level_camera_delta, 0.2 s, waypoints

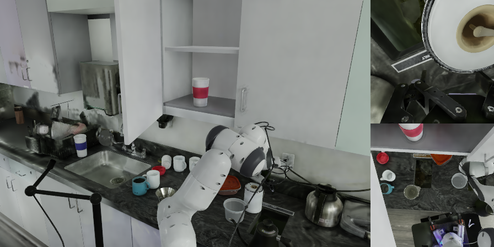R 438 800 1274, 24 96 14, -51 0 86, 88. Camera 887, 0 31 95, 100 0 0

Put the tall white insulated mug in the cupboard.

R487514498492497514499
